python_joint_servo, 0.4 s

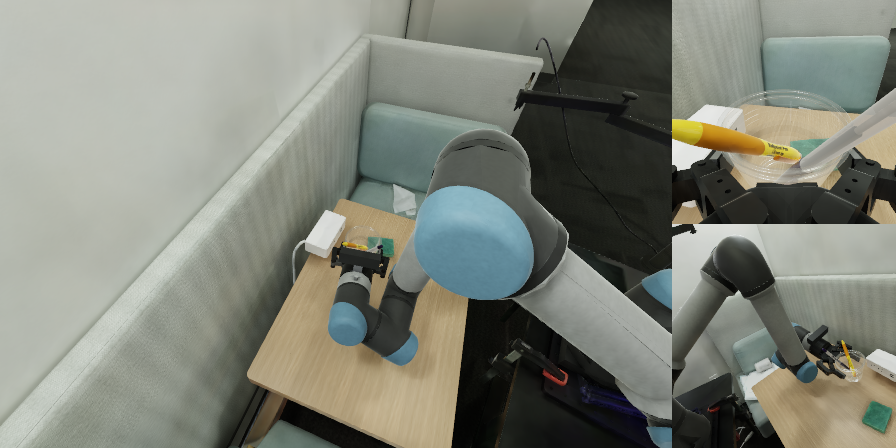R joints -170 -27 113 -202 -158 62, 546 0 121, 32 -89 -33, -94 -34 1, 85. Camera 362 502 817, 31 -58 -75, -85 -53 6
arm.servo_j([-2.966, -0.477, 1.972, -3.526, -2.764, 1.074])
arm.gripper.move(0.085)

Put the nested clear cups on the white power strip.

arm.servo_j([-2.992, -0.490, 1.904, -3.537, -2.747, 0.977])
